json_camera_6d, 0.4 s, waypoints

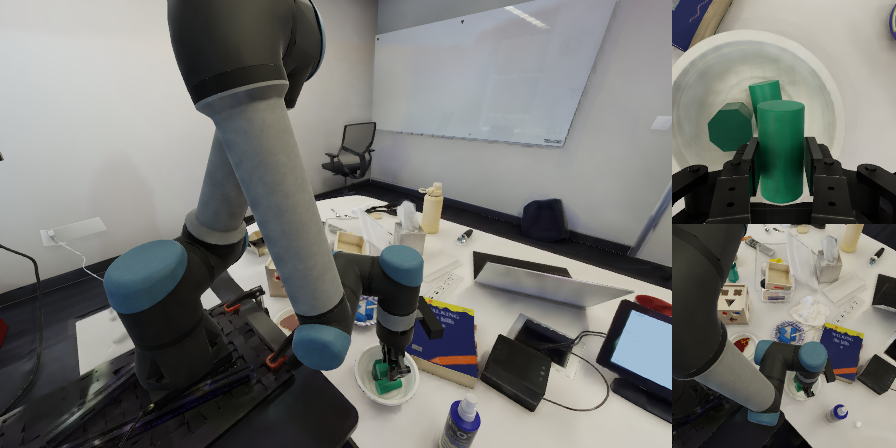R 122 322 582, 2 89 45, 16 44 -88, 27. Camera 663, -2 -89 -45
{"arm": {"position": [0.122, 0.322, 0.582], "rotation": [0.987, -0.089, 0.133, 0.159, 0.442, -0.883], "gripper": 0.027}}

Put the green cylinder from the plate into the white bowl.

{"arm": {"position": [0.123, 0.327, 0.583], "rotation": [0.977, -0.113, 0.179, 0.211, 0.436, -0.875], "gripper": 0.000}}
